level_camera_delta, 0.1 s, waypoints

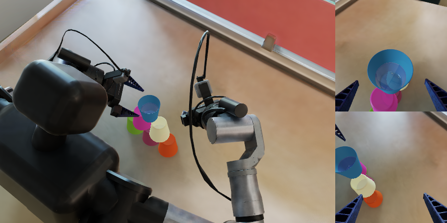R 94 976 591, -27 67 69, 93 0 36, 90. L -100 1035 649, 84 53 -11, -12 -1 -99, 102. Camera 1300, 0 86 51, 100 0 0

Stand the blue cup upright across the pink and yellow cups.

R500500501500500500501 L479474504501500500501
